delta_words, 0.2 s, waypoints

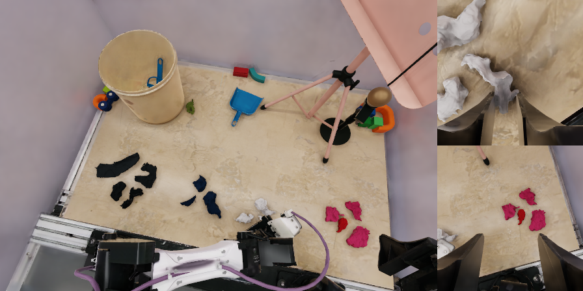R 351 436 -54, 36 58 73, 90 0 -44, 59. L 125 734 -49, 38 89 25, 55 0 -83, 22. Camera 751, 0 94 33, 100 0 0

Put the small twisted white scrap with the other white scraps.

R right 0 tipaway 0 open 1 L left 2 up 1 near 1 tipaway 0 close 22
